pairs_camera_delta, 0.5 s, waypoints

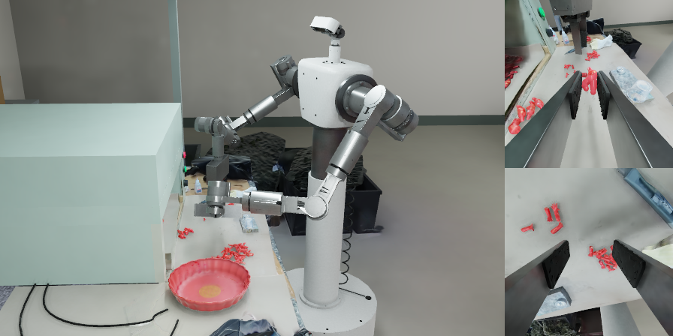R -145 129 2047, -2 94 33, 26 -32 91, 55. L -116 163 1823, 0 9 100, 100 5 0, 18. Camera 878, 0 -94 -34

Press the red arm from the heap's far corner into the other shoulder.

R: position x=+2 y=+10 z=+3 rotation rx=+0.4 ry=+0.3 rz=-1.1 grip=-1 | L: position x=-1 y=+5 z=+3 rotation rx=-0.3 ry=+0.7 rz=-1.3 grip=-18
